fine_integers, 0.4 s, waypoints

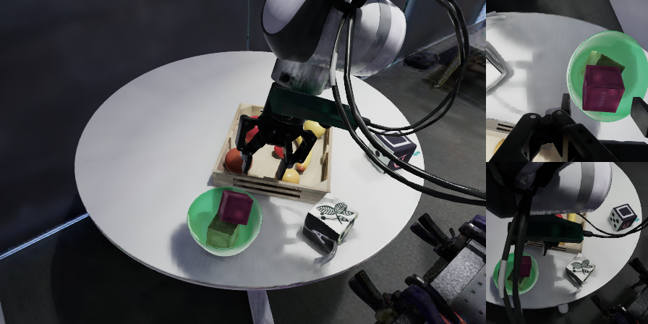R 503 198 179, -7 40 -91, 52 80 32, 66. Camera 202 473 613, 56 -43 -71, -60 -80 1
50331,19798,17942,-7627,-28111,-5675,6567

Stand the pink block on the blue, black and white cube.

51938,21646,15566,-8246,-27669,-5886,6563
